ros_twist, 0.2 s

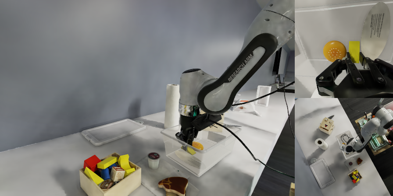R 450 48 26, 7 -15 -99, 13 98 -14, 30. Camera 135 594 359, 72 -67 -19, -67 -74 3

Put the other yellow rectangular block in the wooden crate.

twist: {linear: {x: 0.002, y: 0.003, z: 0.002}, angular: {x: 0.00, y: -0.01, z: 0.00}}
gripper: {position: 0.000}
